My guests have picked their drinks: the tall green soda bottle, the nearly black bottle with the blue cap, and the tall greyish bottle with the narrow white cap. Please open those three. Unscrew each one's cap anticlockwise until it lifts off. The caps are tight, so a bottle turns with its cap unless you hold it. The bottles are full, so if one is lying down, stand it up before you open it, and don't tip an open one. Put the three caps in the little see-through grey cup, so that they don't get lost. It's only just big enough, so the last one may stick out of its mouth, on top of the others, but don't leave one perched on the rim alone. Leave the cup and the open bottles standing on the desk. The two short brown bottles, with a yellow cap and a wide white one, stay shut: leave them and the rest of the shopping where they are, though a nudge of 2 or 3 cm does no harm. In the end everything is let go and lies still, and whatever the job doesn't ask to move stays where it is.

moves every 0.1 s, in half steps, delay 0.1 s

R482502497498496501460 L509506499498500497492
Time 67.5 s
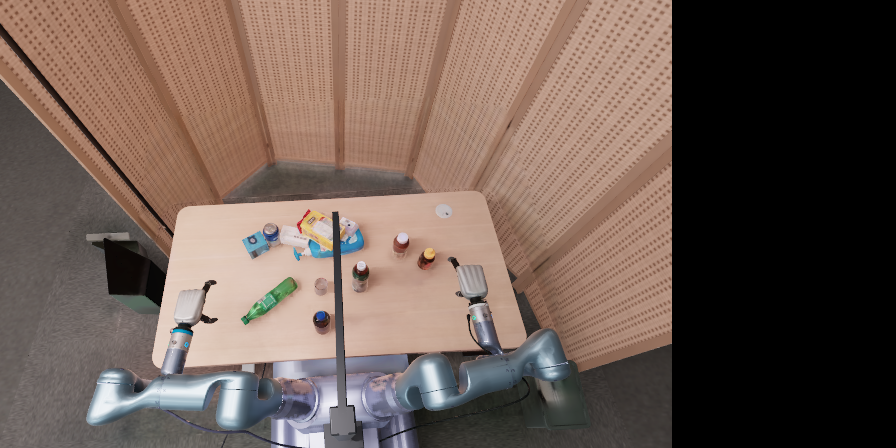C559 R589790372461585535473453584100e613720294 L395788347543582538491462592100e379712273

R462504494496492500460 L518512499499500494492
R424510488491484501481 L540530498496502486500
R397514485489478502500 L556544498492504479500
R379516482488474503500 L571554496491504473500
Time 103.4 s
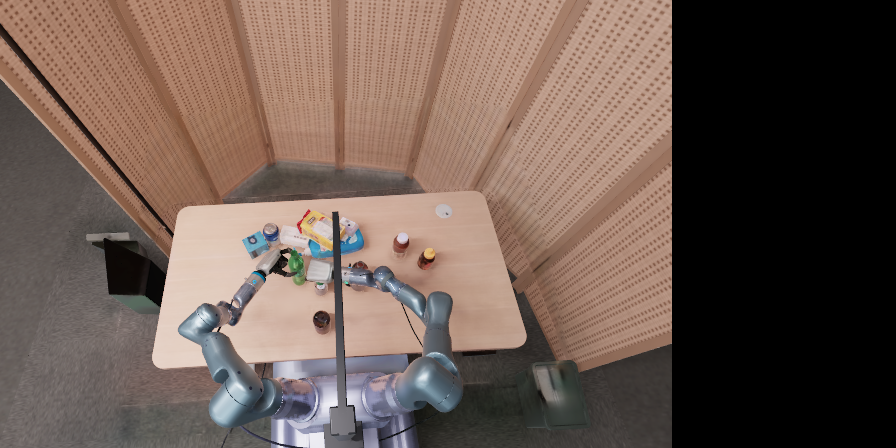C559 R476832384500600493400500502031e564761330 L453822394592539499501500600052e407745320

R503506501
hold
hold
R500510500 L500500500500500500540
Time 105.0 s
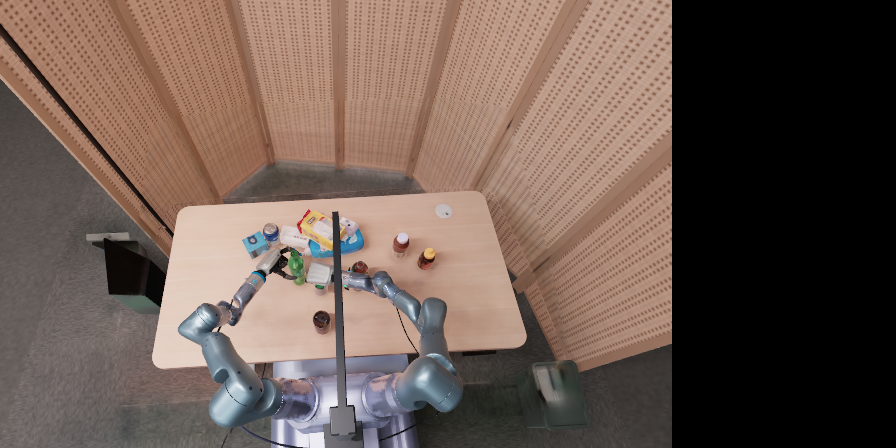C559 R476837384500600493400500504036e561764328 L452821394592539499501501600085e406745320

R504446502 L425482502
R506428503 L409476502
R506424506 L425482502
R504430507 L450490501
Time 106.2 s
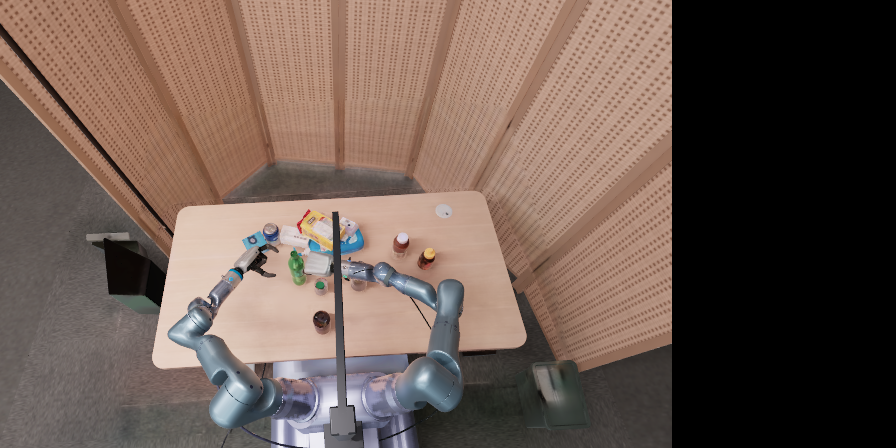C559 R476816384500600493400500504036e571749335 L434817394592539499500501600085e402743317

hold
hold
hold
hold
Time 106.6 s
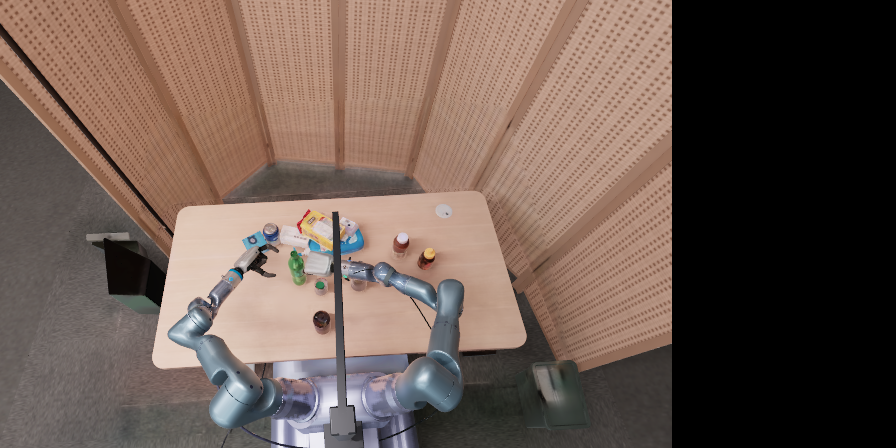C559 R476816384500600493400500504036e571749335 L434817394592539499500500600085e402743317

hold
hold
hold
hold
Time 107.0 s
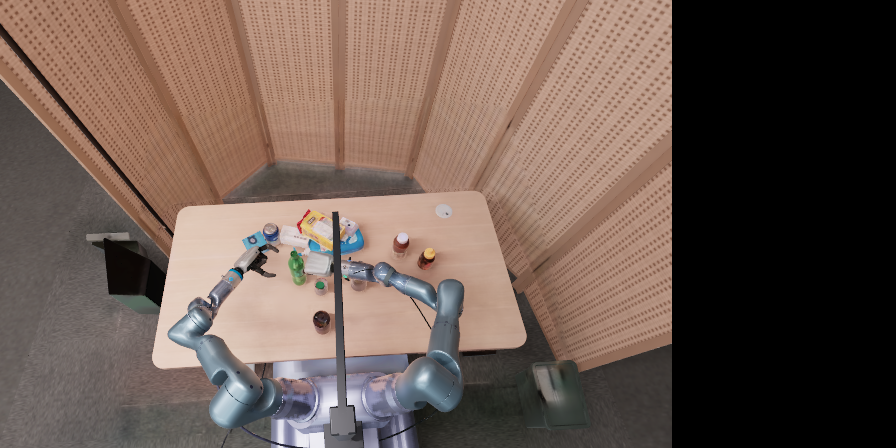C559 R476816384500600493400500504036e571749335 L434817394592539499500500600085e402743317

done
